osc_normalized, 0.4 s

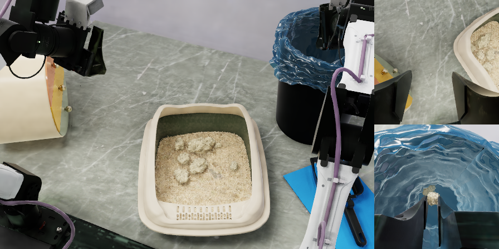R 583 -200 235, 67 46 -58, 55 -83 -3, 16. L 274 248 275, 78 -21 -59, -25 -97 1, 60. Camera -368 -250 903, 63 27 -73, 38 -92 -2

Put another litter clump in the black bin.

[0.003, 0.003, 0.000, 0.001, -0.010, 0.009, 0.99, 0.000, 0.000, 0.000, 0.000, 0.000, 0.000, -0.38]
